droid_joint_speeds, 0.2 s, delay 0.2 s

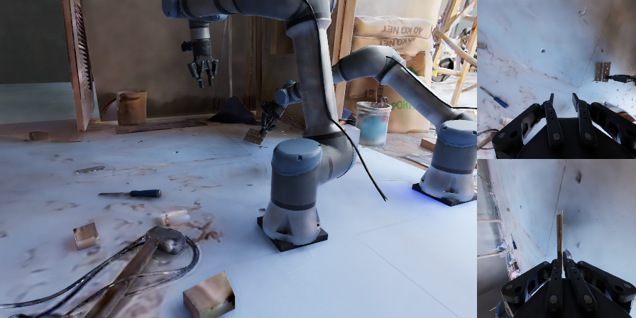R joints -70 -145 -60 -65 135 0, 732 33 65, -25 67 -70, 24 -66 -71, 4. L joints -71 -107 -72 -91 84 -2, 629 351 327, 3 -9 -99, 34 -93 10, 42. Camera -551 666 447, 87 -34 -35, -36 -93 0

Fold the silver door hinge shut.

[0.13, 0.11, -0.03, 0.01, -0.51, 0.16, 0.99, 0.00, 0.00, 0.00, 0.00, 0.00, 0.00, 0.52]
